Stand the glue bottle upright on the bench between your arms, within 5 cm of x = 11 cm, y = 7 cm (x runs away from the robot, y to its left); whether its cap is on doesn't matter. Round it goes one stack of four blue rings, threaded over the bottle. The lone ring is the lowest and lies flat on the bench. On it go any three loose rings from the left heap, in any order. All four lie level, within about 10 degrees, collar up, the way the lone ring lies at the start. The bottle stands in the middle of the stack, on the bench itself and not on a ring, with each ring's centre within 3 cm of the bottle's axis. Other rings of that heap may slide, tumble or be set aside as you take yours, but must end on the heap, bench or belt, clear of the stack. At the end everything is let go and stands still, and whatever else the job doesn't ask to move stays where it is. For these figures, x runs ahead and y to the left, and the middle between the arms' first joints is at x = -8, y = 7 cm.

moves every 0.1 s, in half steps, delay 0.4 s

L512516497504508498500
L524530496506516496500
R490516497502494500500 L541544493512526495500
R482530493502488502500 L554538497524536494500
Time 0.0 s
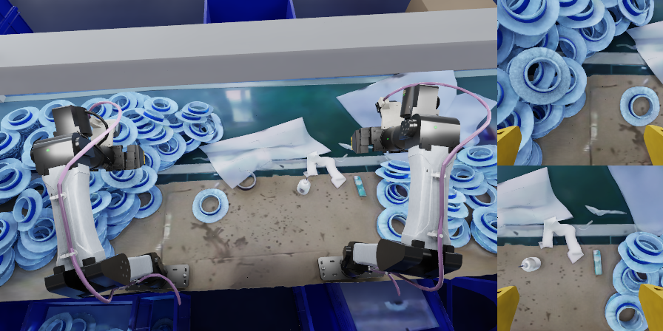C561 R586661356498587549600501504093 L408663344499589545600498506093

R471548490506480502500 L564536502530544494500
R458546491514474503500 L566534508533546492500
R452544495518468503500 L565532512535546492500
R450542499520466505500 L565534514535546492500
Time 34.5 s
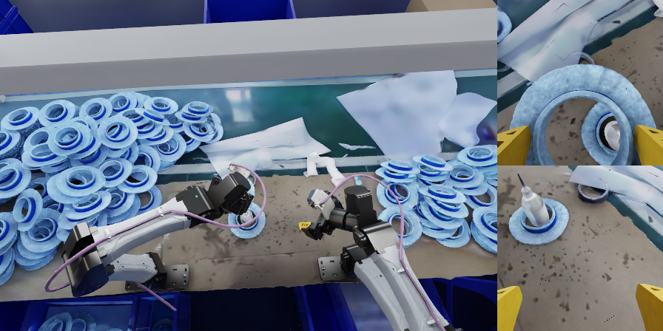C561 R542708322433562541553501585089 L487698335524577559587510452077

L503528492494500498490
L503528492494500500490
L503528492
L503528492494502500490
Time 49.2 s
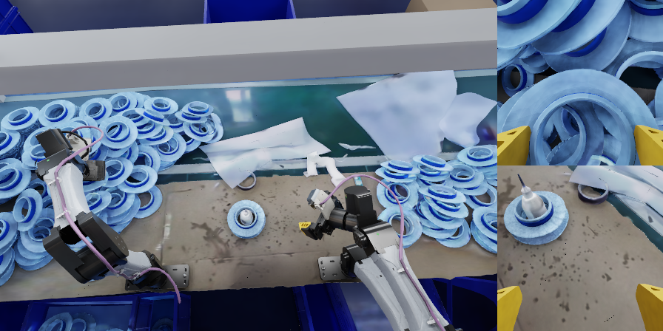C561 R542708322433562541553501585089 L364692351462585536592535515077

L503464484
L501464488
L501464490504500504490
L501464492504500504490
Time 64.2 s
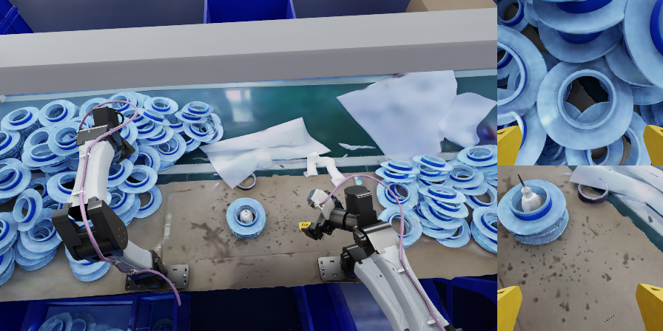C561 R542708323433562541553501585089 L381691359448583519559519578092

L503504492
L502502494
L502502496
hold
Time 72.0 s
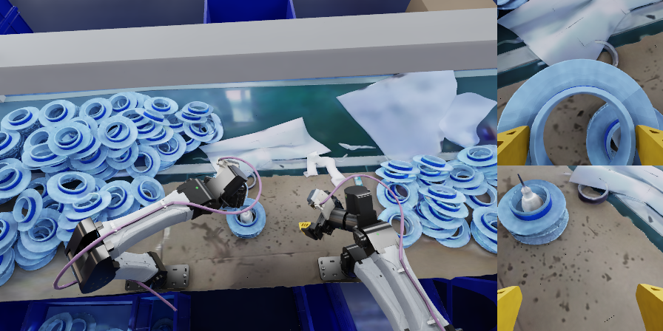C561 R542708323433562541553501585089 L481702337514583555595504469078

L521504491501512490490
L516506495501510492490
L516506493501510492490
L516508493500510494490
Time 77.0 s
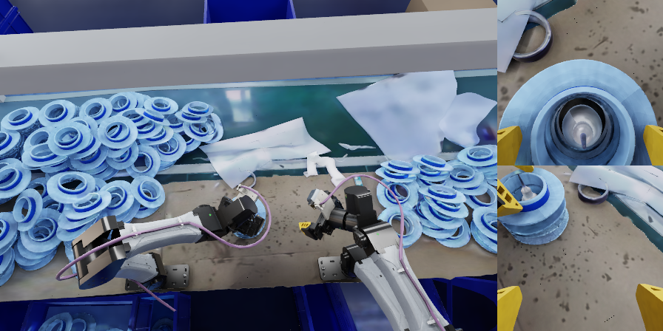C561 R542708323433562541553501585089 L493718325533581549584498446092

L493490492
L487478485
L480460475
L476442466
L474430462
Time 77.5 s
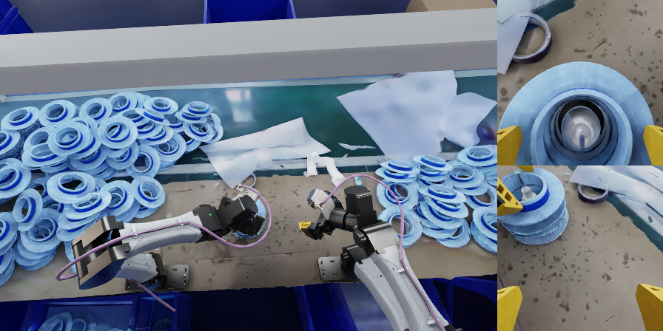C561 R542708323433562541553501585089 L493717325533581549584498447092

L468430464
L462438465
L458442467504498504500
L460450473504496506500
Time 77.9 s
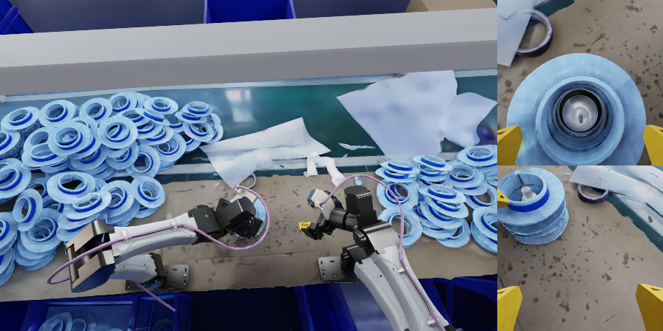C561 R542708322433562541553501585089 L492713322533582547584497446092

L463456478504496506500
L471472488506496504500
L474484494506496504500
L478490501506496502500
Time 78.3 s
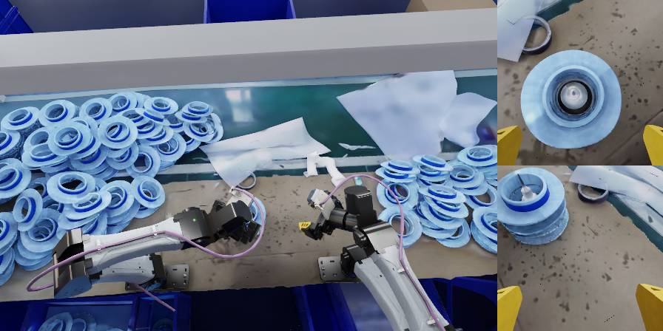C561 R542708322433562541553501585089 L489703316535581547583495445092

L484492501506496502500
L486490501506498500500
L488490503506498500500
L490492503
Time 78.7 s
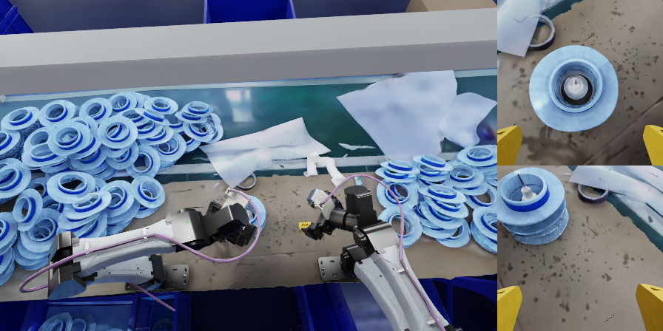C561 R542708322433562541553501585089 L487700314534582546584497445092

L492496501
L496502500
L498504500
hold
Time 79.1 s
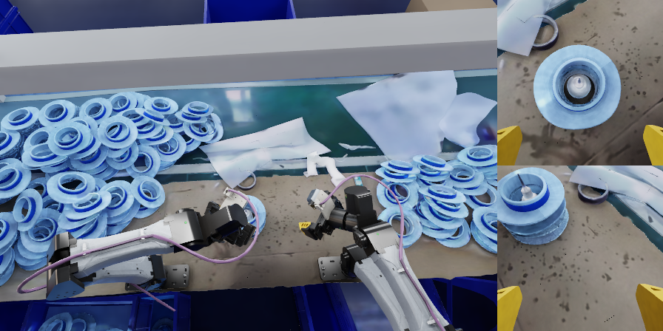C561 R542708322433562541553501585089 L486699314533581548584497446092

hold
hold
hold
hold
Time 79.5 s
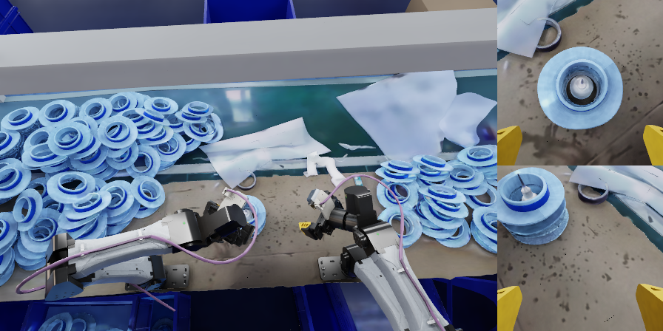C561 R542708322433562541553501585089 L485698314533581549584498446092

hold
hold
hold
hold
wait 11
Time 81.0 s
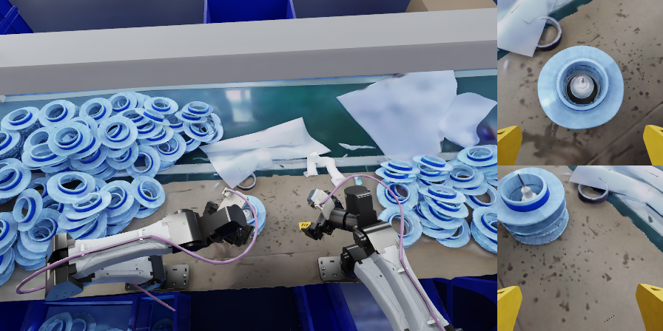C561 R542708322433562541553501585089 L485698314532581549584498446092

hold
hold
hold
hold
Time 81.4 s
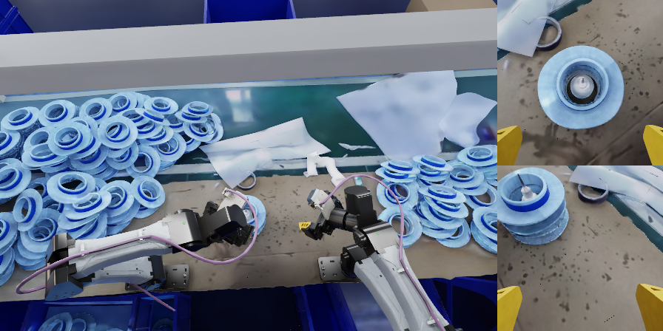C561 R542708322433562541553501585089 L485698314532581549584498446092

done
